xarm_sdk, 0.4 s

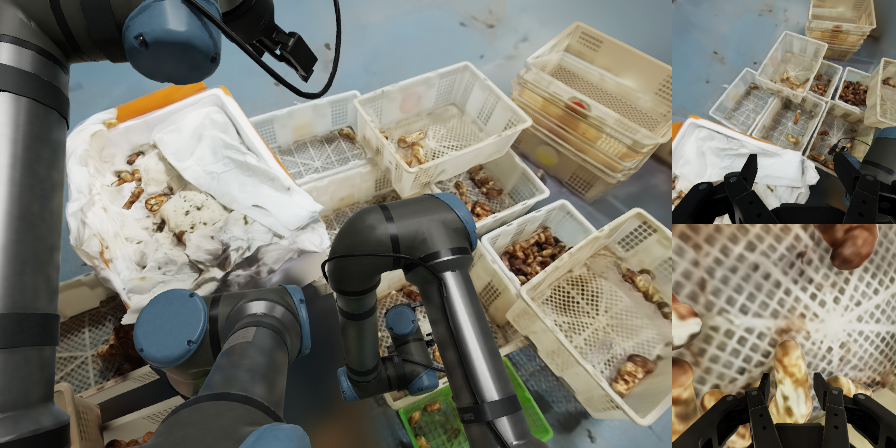R 384 -93 33, 20 -20 -96, 73 -62 28, 55. L 378 291 857, 48 0 -88, -2 -100 -1, 88. Camera 0 -84 1250, 42 31 -85, 59 -80 0
right.set_servo_cartesian([383.5, -93.3, 33.0, 163.9, 1.5, 49.4])
right.set_gripper_position(537)
left.set_servo_cartesian([377.6, 290.8, 856.8, -179.6, -28.6, -1.2])
left.set_gripper_position(850)

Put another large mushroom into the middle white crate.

right.set_servo_cartesian([383.9, -93.2, 34.0, 163.9, 1.5, 49.4])
right.set_gripper_position(355)
left.set_servo_cartesian([377.6, 290.8, 856.9, -179.6, -28.6, -1.2])
